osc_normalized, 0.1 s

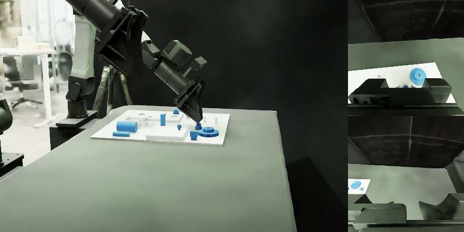R 337 -243 236, 75 2 -66, 3 -100 1, 73. L 413 202 43, 76 -8 -64, -11 -99 -1, 32. Camera 558 -1025 333, -17 96 -22, 98 18 0

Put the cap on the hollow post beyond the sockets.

[0.000, 0.000, 0.000, 0.000, 0.000, 0.000, -0.98, 0.002, 0.001, 0.007, -0.004, -0.005, 0.000, 0.15]
